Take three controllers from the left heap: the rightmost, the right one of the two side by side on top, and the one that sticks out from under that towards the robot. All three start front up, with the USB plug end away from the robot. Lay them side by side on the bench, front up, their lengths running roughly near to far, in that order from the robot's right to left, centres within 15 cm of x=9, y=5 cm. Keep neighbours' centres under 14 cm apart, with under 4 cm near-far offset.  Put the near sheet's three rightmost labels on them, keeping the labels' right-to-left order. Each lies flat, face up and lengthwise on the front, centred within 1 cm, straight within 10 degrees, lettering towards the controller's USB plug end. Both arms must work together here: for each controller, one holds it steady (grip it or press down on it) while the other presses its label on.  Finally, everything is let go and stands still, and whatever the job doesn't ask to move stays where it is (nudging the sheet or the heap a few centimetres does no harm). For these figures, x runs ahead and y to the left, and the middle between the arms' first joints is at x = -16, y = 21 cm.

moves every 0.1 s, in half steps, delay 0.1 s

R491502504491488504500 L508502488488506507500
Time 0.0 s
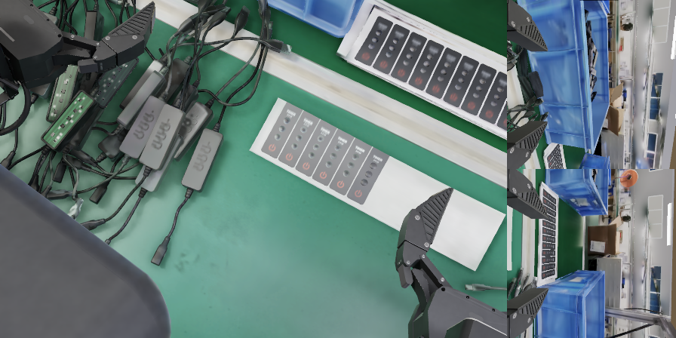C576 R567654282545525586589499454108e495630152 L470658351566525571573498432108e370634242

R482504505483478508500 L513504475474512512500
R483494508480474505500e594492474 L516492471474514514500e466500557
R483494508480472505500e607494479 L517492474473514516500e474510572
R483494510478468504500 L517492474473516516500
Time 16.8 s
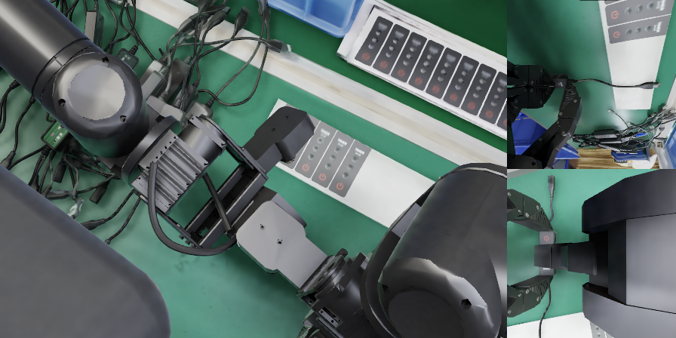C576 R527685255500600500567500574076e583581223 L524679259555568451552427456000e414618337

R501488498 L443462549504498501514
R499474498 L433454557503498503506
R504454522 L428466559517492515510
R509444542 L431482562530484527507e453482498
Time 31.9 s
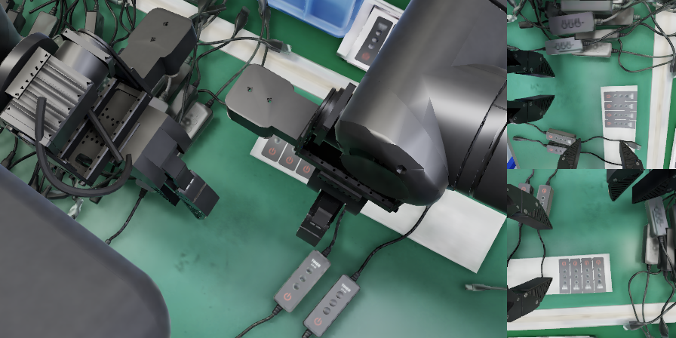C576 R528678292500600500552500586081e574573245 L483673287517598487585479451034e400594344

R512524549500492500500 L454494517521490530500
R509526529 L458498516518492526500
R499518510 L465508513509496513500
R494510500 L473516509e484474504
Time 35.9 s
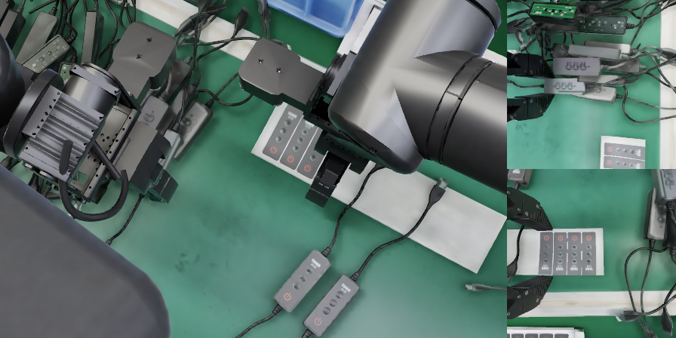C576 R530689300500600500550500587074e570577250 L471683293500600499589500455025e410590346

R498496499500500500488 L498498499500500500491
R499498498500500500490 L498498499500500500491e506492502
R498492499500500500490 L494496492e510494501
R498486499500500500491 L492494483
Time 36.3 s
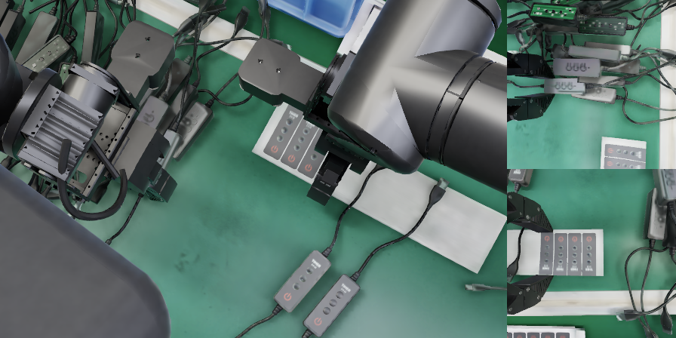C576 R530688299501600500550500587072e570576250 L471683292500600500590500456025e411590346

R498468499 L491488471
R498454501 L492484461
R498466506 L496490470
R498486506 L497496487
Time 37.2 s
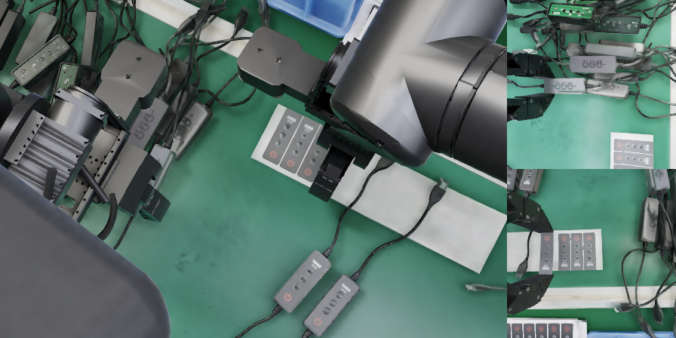C576 R530682299501600500550500587072e571573249 L470680286500600499589500455025e416591346

hold
hold
R512482487 L524492480
R522462473 L548484461
R531462440504502507490 L583484437498512499490
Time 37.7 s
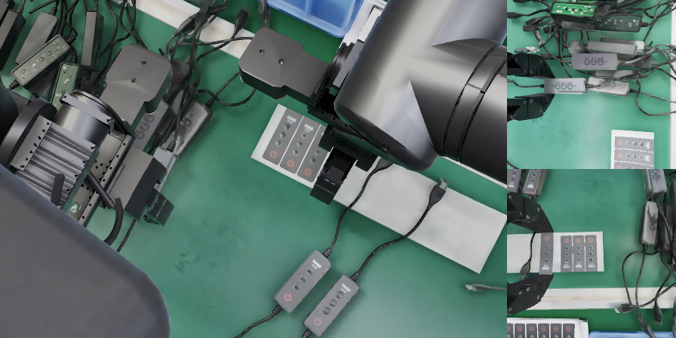C576 R532678297500600499550500587072e574571242 L474679283499600500589501455025e424593345

R530472411510502515490 L600488428495520503490
R531484392509504519490 L610490428491526502490
R526486389509504519490 L608494436491528502490e588504464
R520490402510504517490e526528320 L582512456494520500490e564508470
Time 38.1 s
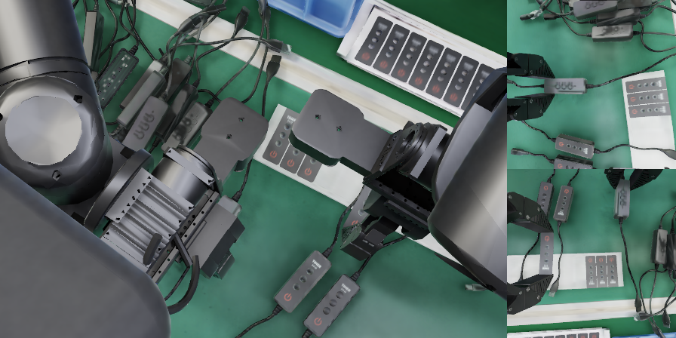C576 R538673278488599507551500586072e583570216 L493677268494600495579502439025e443597339

R515492413508504517490e503538329 L559528472496512499490
R507496436505504512490 L525538486498506501490
R504498455504504509490 L510540494
R501498480503502505490 L501526498499500502514
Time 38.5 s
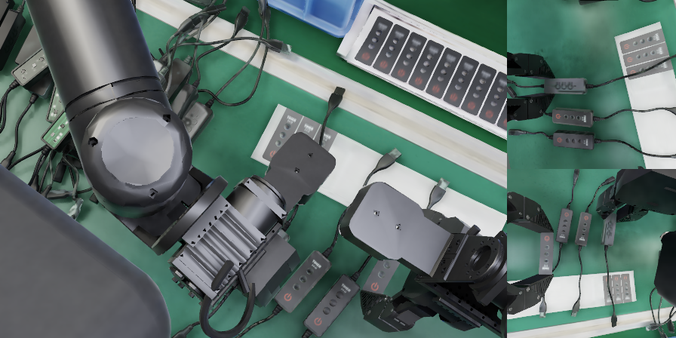C576 R540672264480597512552500585072e584574190 L500683265495600494576500435025e451599335

R500502492 L501510498500500500510e499514498
L501502498500500500506e496510499
hold
hold
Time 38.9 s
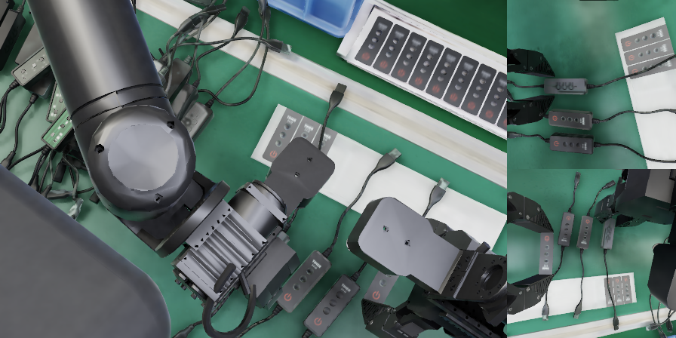C576 R540672264480597513553500585072e583575186 L500684265494600494576500435033e451600335

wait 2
L500488500
L500474500
L500476506492500490500
L500486515485500479500
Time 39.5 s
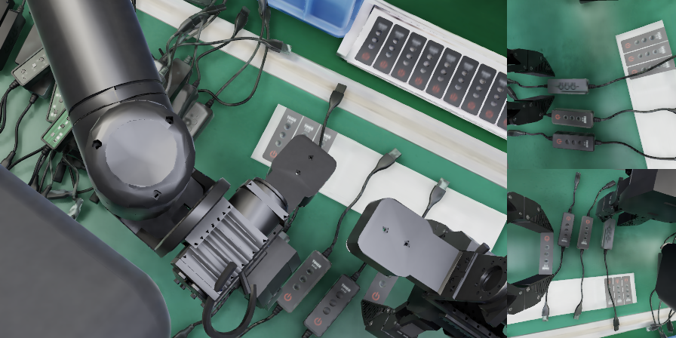C576 R540672263480597512553500585072e583575186 L501681265497600491576496435033e445600337

L492490523479498471466
L489488526474498464466
R474504503497504495490 L486488527473498464477
R447508506492508490490 L486490527472498466495
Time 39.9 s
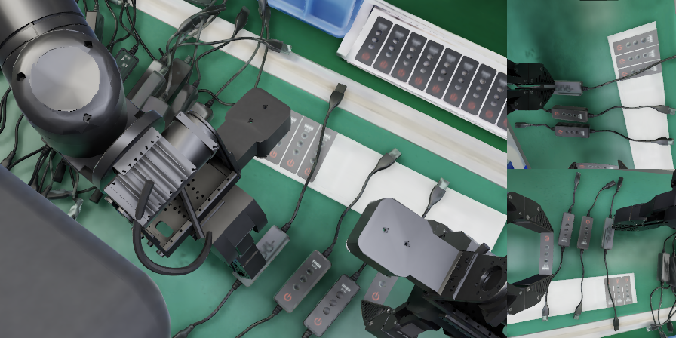C576 R539673263481597512556500583072e584575192 L500678270523594474572466439000e422599343

R412510510488508484490 L488490530474498464500e355506494
R396514516486512482490 L490490530474496464500e364506482
R390516516484512481490e457514722 L491494527475496470500
R386516515485512479490e434516714 L491496527478496473500
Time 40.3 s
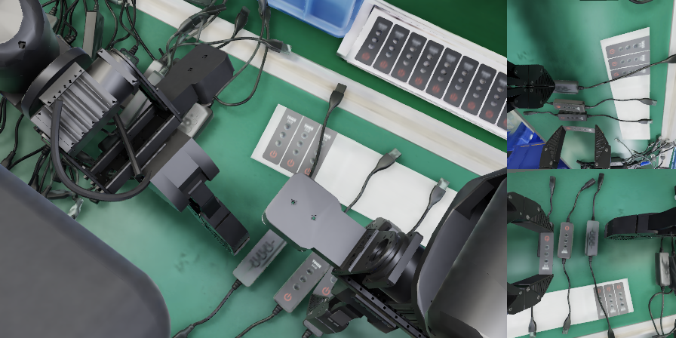C576 R524675265492600506563500578072e582573221 L499675275546578457559437449000e397599342

R406512512488510484490e433510664 L492498521485498479500
R433510509490506489490e444504609 L492502514490498489500
R474508505495502495490 L498502506495498495500
R493504502
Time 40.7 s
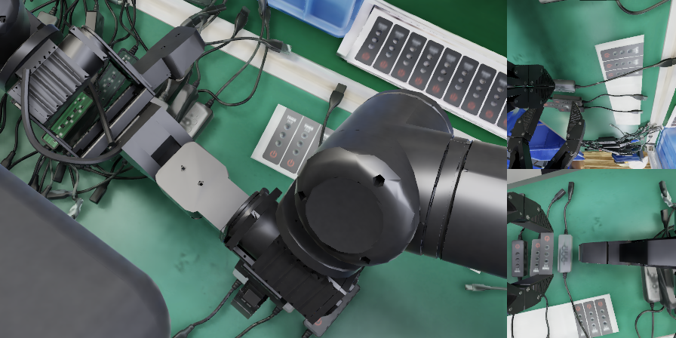C576 R510677266500600500567500575072e574574244 L498675278555568452552427456000e388598340

hold
hold
hold
R492508508
R486516513
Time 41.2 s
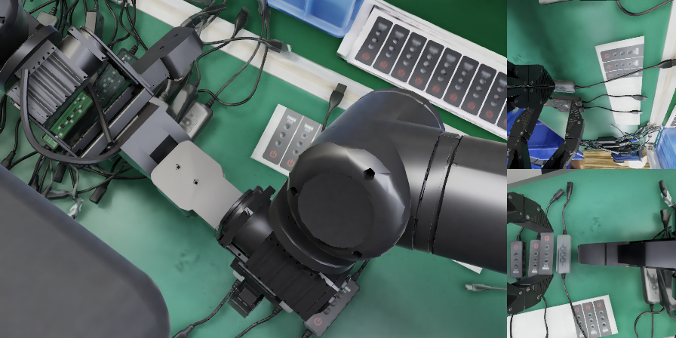C576 R509678267500600500567500574072e573575246 L498675278555568452552427456000e388598340

R484520514
R484522514
R491524510
R497526503
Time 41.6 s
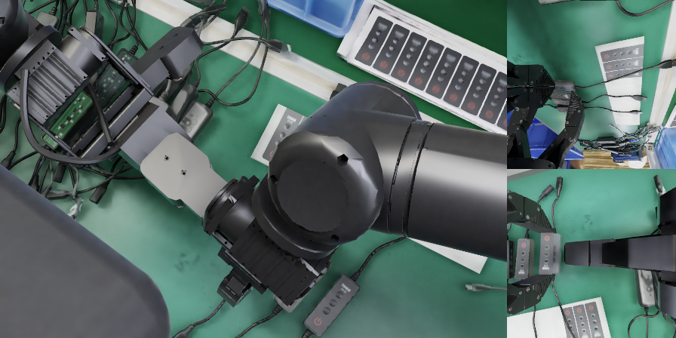C576 R507682270500600500567500574072e570577250 L498675278555568452552427456000e388599340

R499520498500500500514 L508502494
R499512498500500500513 L516506486
R498510499500500500510 L523510477
R499514502500500500505 L528512474
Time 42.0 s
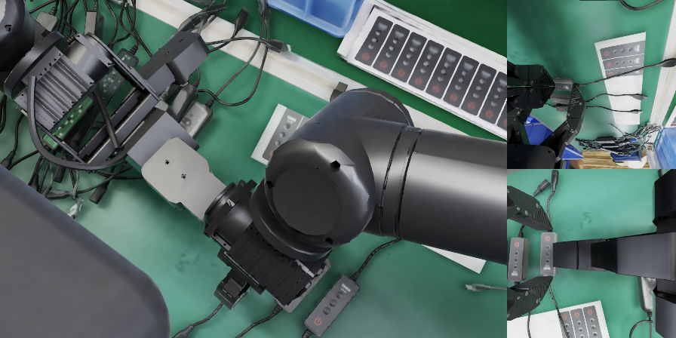C576 R507685269501600500567500574082e570580250 L501676276555568452552427456000e391600341

R499510502 L517506484
R498506499 L512504487
L516504488
R500500500500500500481 L514508485
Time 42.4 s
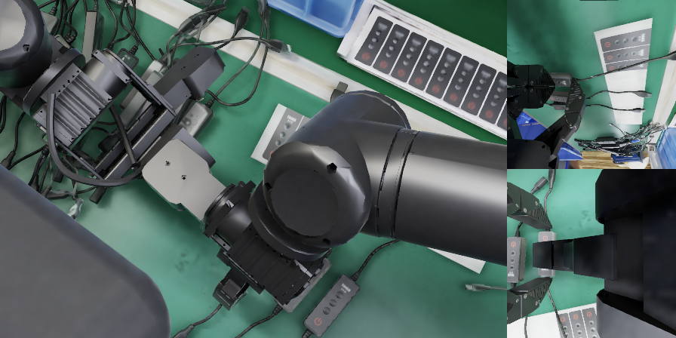C576 R506686269501600500567500575083e570581250 L505678272555568452552427456000e396603341

R499498502500500500481 L511512490
R499498502500500500485 L508514492
R499500498499500502489 L503512495
R499500498499500502489 L501510496
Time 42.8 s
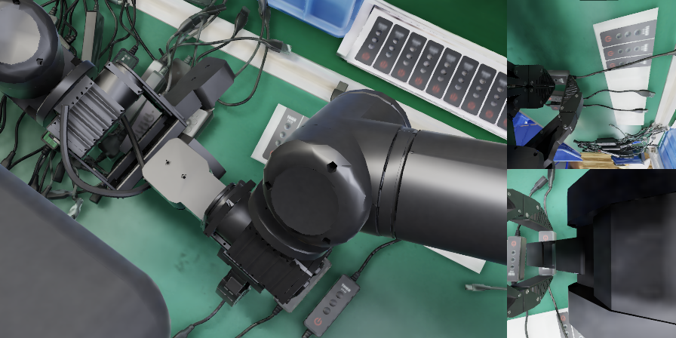C576 R507686270501600500567500575076e570581250 L506680271555568452552427456000e399604341

R499500498500500500489 L501508498
L499508498
L498508499
L496508499
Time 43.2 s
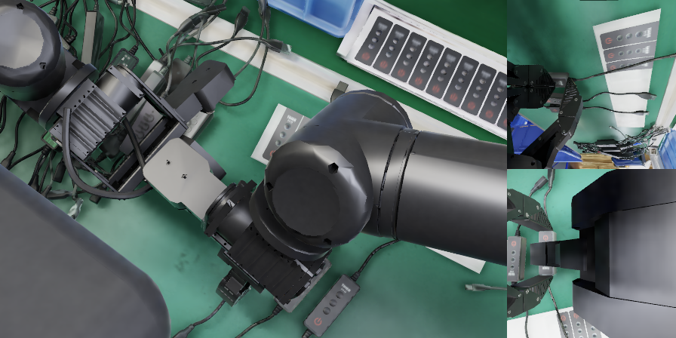C576 R507686270501600500567499574075e570581250 L506681271555568452552427456000e399605341

L496508499
L496508499
L496508499
L496508499
L496506499
L496506499
L496508499
L496508499
L496506499
L496506499
L493498502
L491488504
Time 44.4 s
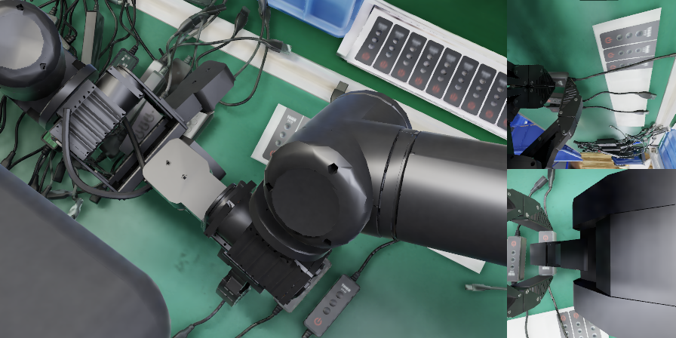C576 R507686270501600500567499574075e570581250 L506681271556568452552426456000e398604341

R498500499498500501514 L474478520
R498500499498500501506 L460468533
R502486501 L453456543500500500537
R505472505 L451446543500502500537
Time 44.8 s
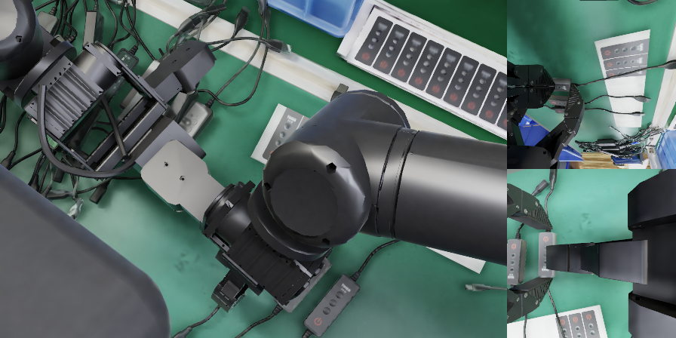C576 R506686268500600498567501575082e570579250 L498676278554569452553427456006e389599340

R506452510 L458444540501502498540
R508440510 L462446540501500498529
R536432497504500499519 L472458528501500498518e449484474
R561430481504500499519 L482470522502500499509
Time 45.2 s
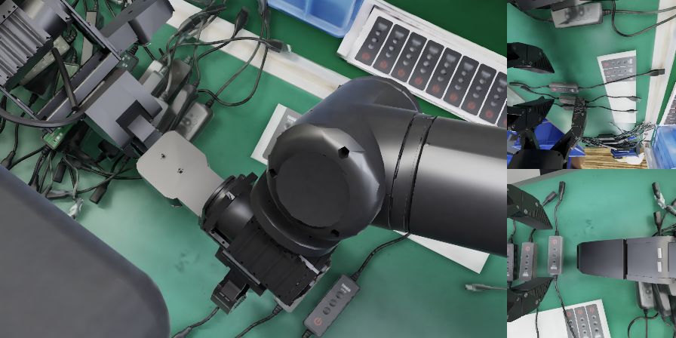C576 R508675267500600498566502575084e572573246 L490666285555568451552427456051e377592336

R564440476504502499522 L492484508
R559450481504502499514 L498494501
R545464487502502499508 L499496498
R532474496
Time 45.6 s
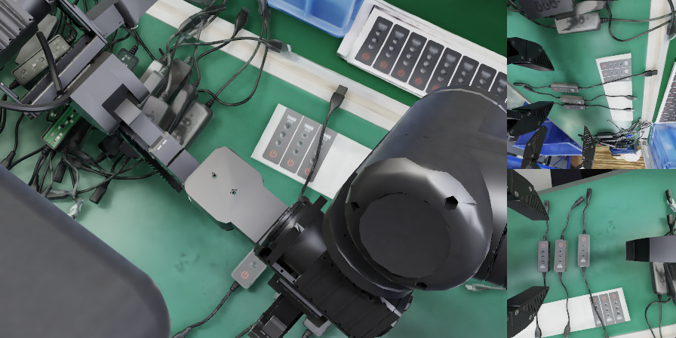C576 R520666261500600499567501575107e579567234 L489665287555568452553427456054e373592334

R516486500
R507492506
R502496507
R503496505
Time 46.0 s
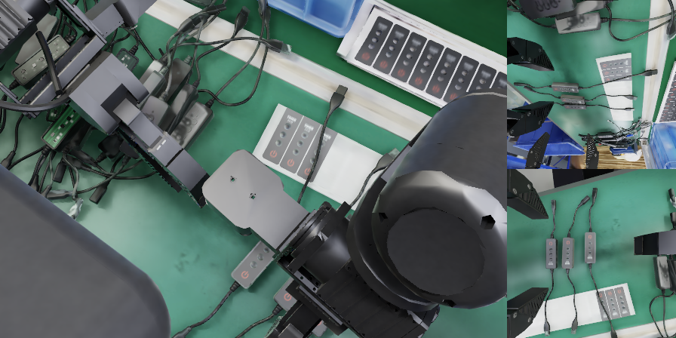C576 R521664261500600499567500574107e580566230 L489665286555568452552427456054e373592334

R503496505
R502496507
R503498505
hold
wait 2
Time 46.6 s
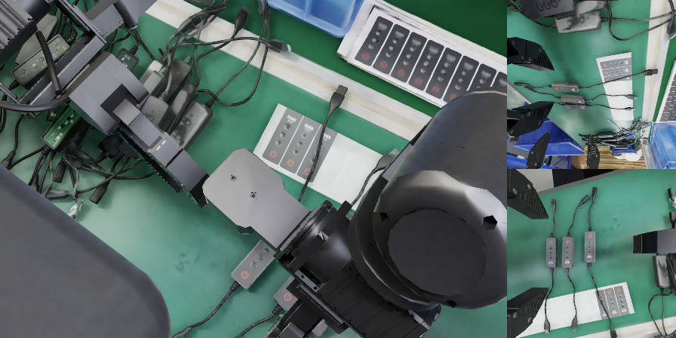C576 R522664261500600500567500574107e580566230 L489665286555568452552427456054e373592334

hold
hold
hold
hold
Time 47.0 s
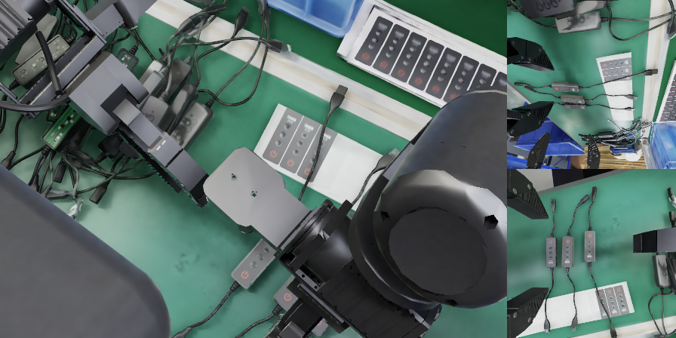C576 R522664261500600500567500574107e580566230 L489665286555568452552427456054e373591334

hold
hold
hold
hold
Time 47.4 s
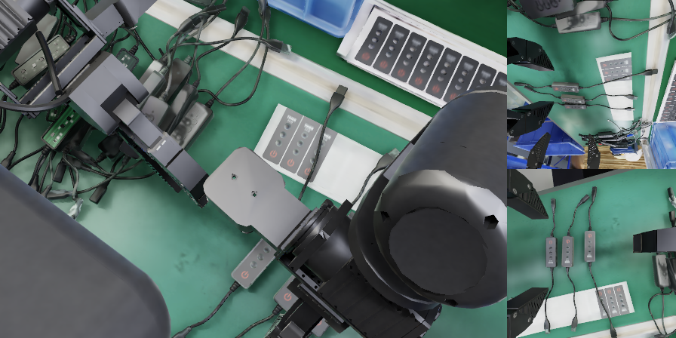C576 R522664261500600500567500574107e580566230 L489664286555568452552427456054e373591334

hold
hold
hold
hold
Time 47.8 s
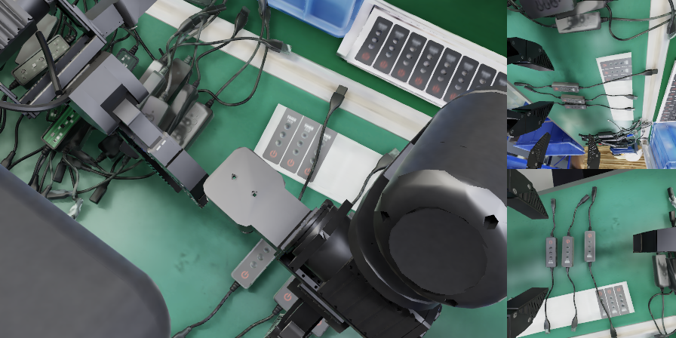C576 R522664261500600500567500574107e580566230 L489664286555568452552427456054e373591334

done
